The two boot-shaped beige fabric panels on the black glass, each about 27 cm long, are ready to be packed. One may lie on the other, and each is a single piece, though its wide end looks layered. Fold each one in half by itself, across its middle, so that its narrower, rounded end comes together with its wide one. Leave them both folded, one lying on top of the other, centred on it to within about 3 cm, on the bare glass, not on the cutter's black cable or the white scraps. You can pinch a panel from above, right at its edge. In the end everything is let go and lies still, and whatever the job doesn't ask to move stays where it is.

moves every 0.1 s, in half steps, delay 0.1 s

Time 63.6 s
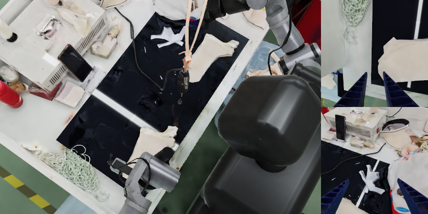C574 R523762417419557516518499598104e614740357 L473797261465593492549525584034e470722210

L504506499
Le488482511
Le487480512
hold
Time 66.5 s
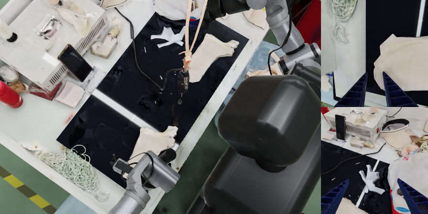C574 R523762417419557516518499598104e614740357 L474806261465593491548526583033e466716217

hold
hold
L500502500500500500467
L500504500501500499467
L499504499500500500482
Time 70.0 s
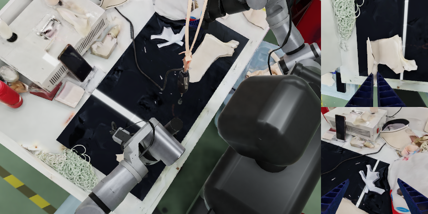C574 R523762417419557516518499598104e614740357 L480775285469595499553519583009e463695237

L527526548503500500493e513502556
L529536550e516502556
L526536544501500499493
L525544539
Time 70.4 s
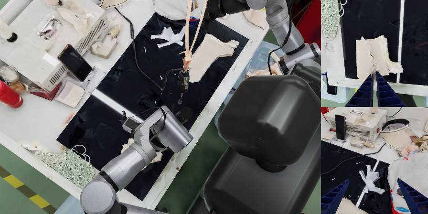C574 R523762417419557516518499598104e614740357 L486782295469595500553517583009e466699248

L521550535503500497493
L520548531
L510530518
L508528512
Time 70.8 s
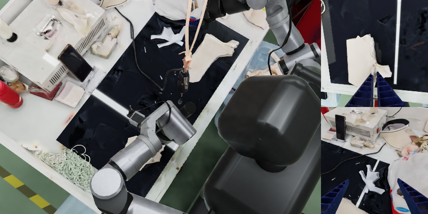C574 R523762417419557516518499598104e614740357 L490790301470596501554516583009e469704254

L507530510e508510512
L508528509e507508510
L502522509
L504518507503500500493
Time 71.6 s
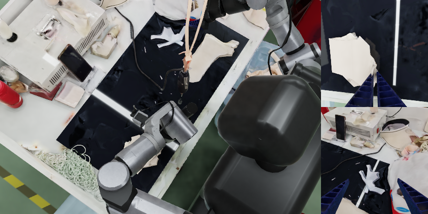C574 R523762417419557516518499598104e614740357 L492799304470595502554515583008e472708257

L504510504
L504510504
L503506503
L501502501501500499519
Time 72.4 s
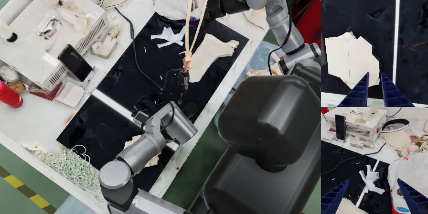C574 R523762417419557516518499598104e614740357 L492800304471596502553514583026e472709257

hold
hold
hold
hold
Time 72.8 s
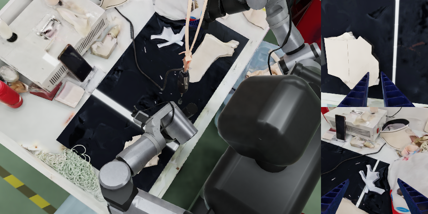C574 R523762417419557516518499598104e614740357 L492800304471596503554514583026e472709257

hold
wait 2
R504516480489510497489 L499472499
R508532458479520495489 L499444499
R510540445478522493484 L487434495500504503505
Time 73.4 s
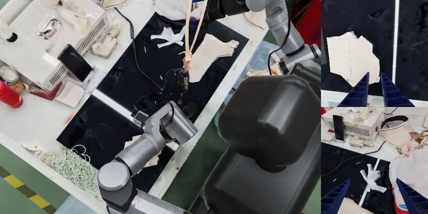C574 R523765414422560518526506596094e615742354 L492795304471596502553514583026e471706255

R510540448478522493488 L479438486500508503505
R507538448478520493483 L469448474498514504500
R508538447476522492488 L463454468500516506500
R508538447478522493484 L461458463500516506500
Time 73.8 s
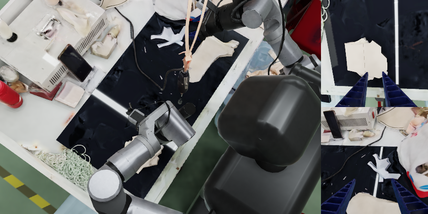C574 R526773403429567520544521587073e615746347 L486784299469595505560516578030e467698249

R508538447478520493489 L461460463497518506500
R510538448476522492484 L461460465498516504500
R508538449478522493488 L461460465500516506500
R507540445476522495484 L459460464500516506500
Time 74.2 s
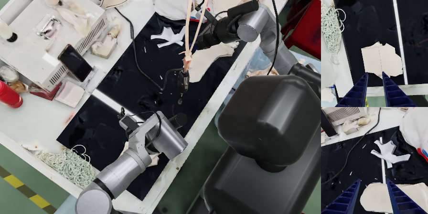C574 R528781393435574519559532574052e614750340 L477775291466594508569519570030e463690238

R507540445476522495489 L461460465498518504500
R500542446479520495490 L477476480499510501500
R495540450482516495495 L496494496
R494534454485512495500
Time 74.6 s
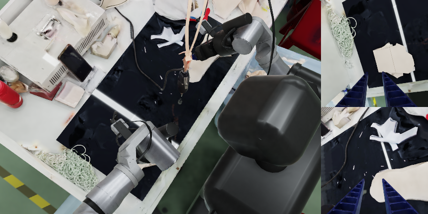C574 R528790382441579517571540558038e612753333 L472771287465593510574521564030e461685230

R497518476492506497500e510496499
R497516481493506498495e515494505
R499520482494508497495
R497520476493506498500
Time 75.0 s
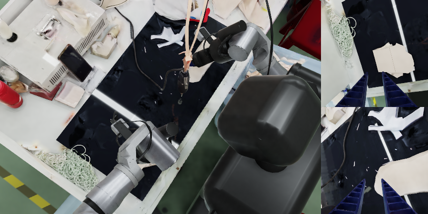C574 R527794377444581516575542551033e613753331 L472771287465593510574521564030e461685230

R497514481493504498500
R498512486496504498500e511494506
R498510489496504498500e515492511
R502510490
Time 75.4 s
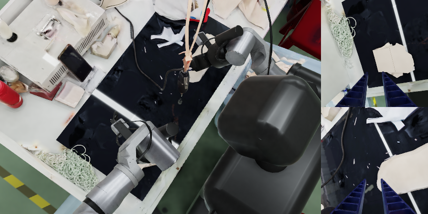C574 R527796374445583514577543547033e613753330 L472770287465593510574521564030e461685230

R499508490497502500500
R500508492496504498500
R499508490
R499506493497502500500e511494509
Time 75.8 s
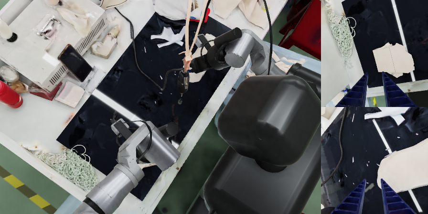C574 R527798373446583514578543545033e614753331 L472770287465593510574521564030e461685230

R499504496e511494512
R503504500
hold
hold
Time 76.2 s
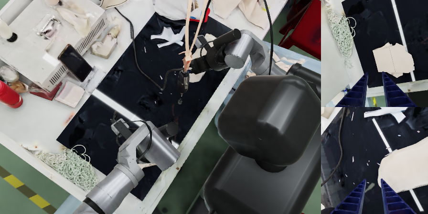C574 R526798372446583513578544544033e616751333 L472770287465593510574521564030e461685230

hold
Re517488522
Re533474543
R503502497e536466549
Re534462553
Re535454560
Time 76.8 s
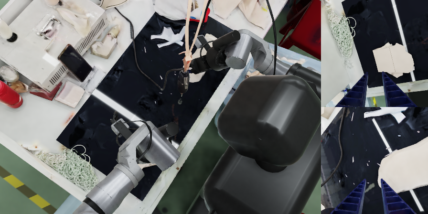C574 R526798372446583514578544544033e621747340 L472771287465593510574521564030e461685230

Re535446565
R504502496e532440568
R504504496e528436572
R504504496e522432572
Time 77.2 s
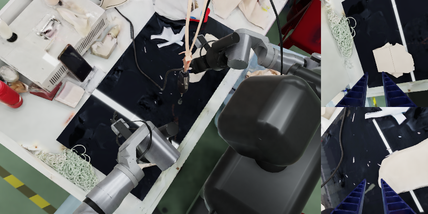C574 R526798372446583514578544544033e625739349 L472771287465593510574521564030e461685230

R504502496e516428572
Re511426571
R504502499e504422570
R504504499e497420568
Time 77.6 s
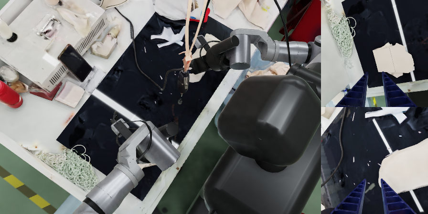C574 R526798372446583513578544544033e627729359 L472771287465593510574521564030e461685230

R507504499e491420565
R510502502e487418560
R508502503e480416558
R507502502e473416557
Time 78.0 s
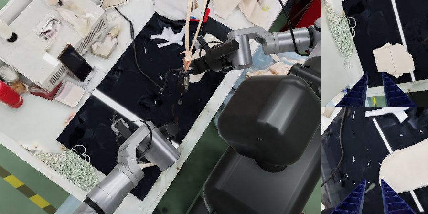C574 R525798372446583513578544544033e625718369 L472771287465593510574521564030e461685230

R510502505e469416552
R511502506e465416548
R512500508e460416545
R512500508e456416540
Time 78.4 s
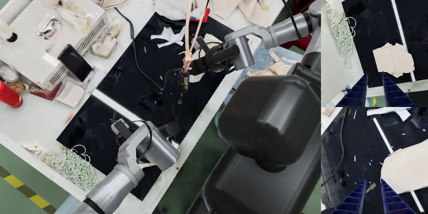C574 R525798371446583513578544545033e620708376 L472771287465593510574521564030e461685230

R514500509e451418536
R512498511
R512498511
R511498512e474450519
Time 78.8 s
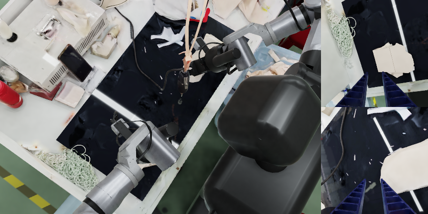C574 R525799371446583512578544545033e616701379 L472771287465593510574521564030e461685230

R511498512e474450519
R517506504
R513504505
R507500505
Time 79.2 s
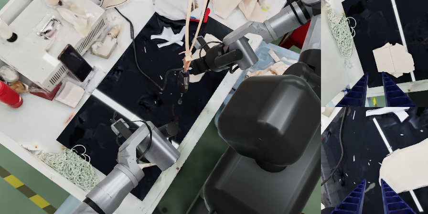C574 R526798372446583513578544544033e614697381 L472771287465593510574521564030e461685230

R503500503
hold
hold
hold
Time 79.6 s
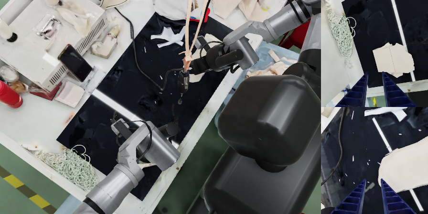C574 R526798372446583513578544544033e613696381 L472771287465593510574521564030e461685230

hold
hold
hold
R500504500
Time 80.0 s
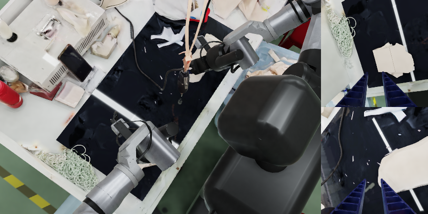C574 R526798372446583513578544544033e613697381 L472771287465593510574521564030e461685230

R499510499
R499514496
R500514494
R499514496
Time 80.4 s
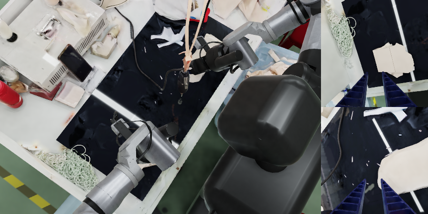C574 R526800372446583513578544544033e612698381 L472771287465593510574521564030e461685230

R499514496
R500516497
R500516497
R500514494
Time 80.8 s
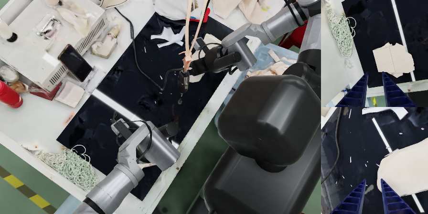C574 R525803372446583513578544544033e612700381 L472771287465593510574521564030e461685230

R502514496
R502516496
R502514496
R502514496
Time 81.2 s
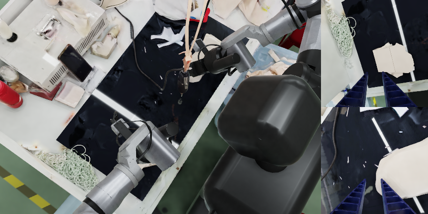C574 R525805372446583513578544544033e611702381 L472771287465593510574521564030e461685230

R503514497
R500500500
R500500500
hold
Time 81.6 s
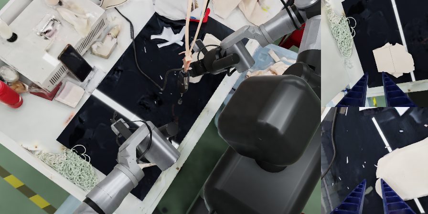C574 R525805372446583513578544544033e611703381 L472771287465593510574521564030e461685230

hold
hold
R501504499500500500468
R499506499501500499468
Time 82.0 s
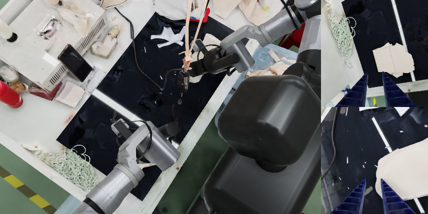C574 R525805373446583513578544544018e611703381 L472771287465593510574521564030e461685230

R497508497500500500483
R494506500500500500493
R496504501500500500493
R497504500500500500493
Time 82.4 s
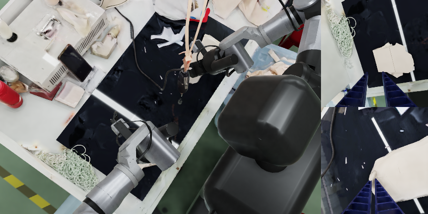C574 R524807372446583514579544544008e610704380 L472771287465593510574521564030e461685230

hold
hold
hold
hold
R500500500
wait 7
R520496477496492501493
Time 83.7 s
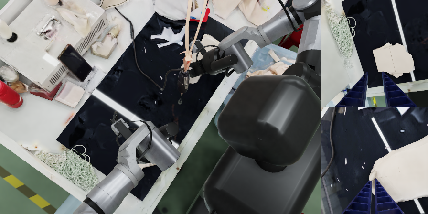C574 R524807372446583514579544544008e611703380 L472771287465593510574521564030e461685230

R538490452491486502493
R532496463494490500493
R526494463493490501493
R534488448491486502493
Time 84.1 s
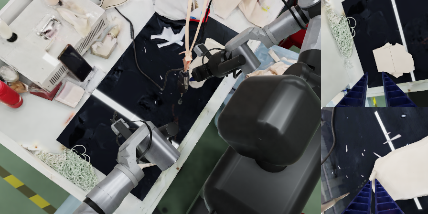C574 R529805365444583505574547548008e614700380 L472771287465593510574521564030e461685230

R529494463494492500493
R518496457494492503493
R517494441493488507493
R515496457493492504493
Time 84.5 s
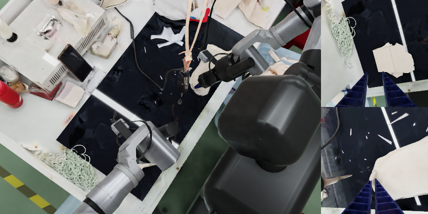C574 R535804354442581496569551552008e618699379 L472771287465593510574521564030e461685230

R509496457494494503493
R507494439494494505493
R504494453493496504493
R499496460494498503493
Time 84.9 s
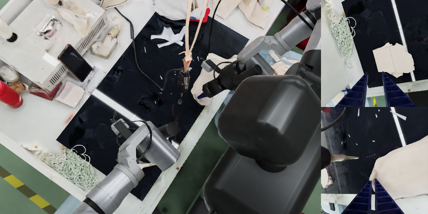C574 R536803345441580491566555552008e620701377 L472771287465593510574521564030e461685230

R495496456497498506493
R496496447494498505493
R499498472
R495498480
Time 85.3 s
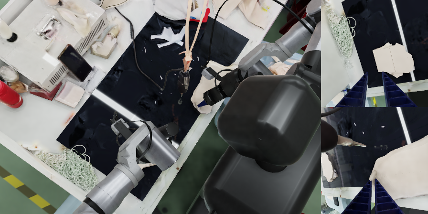C574 R536803337439578488564558551008e621705376 L472771287465593510574521564030e461685230

R494498478499502501493
R493496474
R495498480497502503493
R495498483
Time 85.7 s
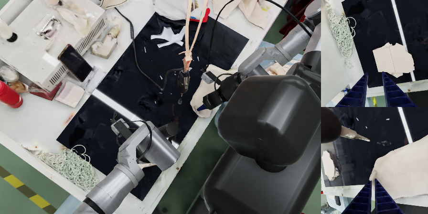C574 R535803333438578488564559550008e622708375 L472771287465593510574521564030e461685230

R498498486
R495496486
R495498486
R497498484500502503493
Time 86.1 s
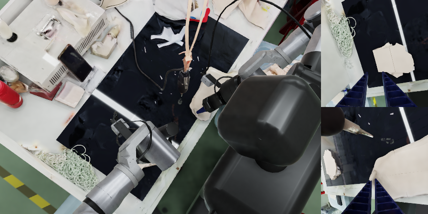C574 R534803331438577488564559549008e622710374 L472771287465593510574521564030e461685230

R498498491
R499498496
hold
hold
